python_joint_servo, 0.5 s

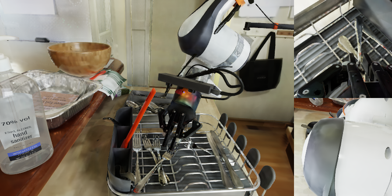R joints 5 14 8 -136 70 146 52, 504 197 126, 12 59 -80, 98 -19 1, 20. Camera 405 600 472, 35 -82 -45, -92 -40 3
arm.servo_j([0.093, 0.247, 0.132, -2.367, 1.217, 2.551, 0.903])
arm.gripper.move(0.020)

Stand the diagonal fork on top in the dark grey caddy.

arm.servo_j([0.105, 0.352, 0.157, -2.296, 1.314, 2.603, 0.872])
